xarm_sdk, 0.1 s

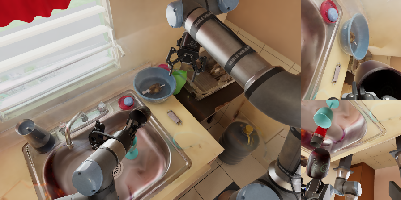R 469 -363 481, -44 62 -65, -69 -70 -20, 88. L 446 -141 379, 44 -73 -52, 26 -45 85, 6. Camera 128 18 1050, 47 -33 -82, -57 -82 0
right.set_servo_cartesian([468.5, -363.4, 481.5, -163.4, 46.9, -32.3])
right.set_gripper_position(850)
left.set_servo_cartesian([446.0, -141.4, 379.1, 121.5, -0.3, 30.5])
left.set_gripper_position(58)

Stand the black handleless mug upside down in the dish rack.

right.set_servo_cartesian([497.0, -363.2, 458.7, -170.1, 68.0, -47.2])
left.set_servo_cartesian([450.4, -236.9, 397.8, 102.8, 0.0, 30.0])
left.set_gripper_position(0)
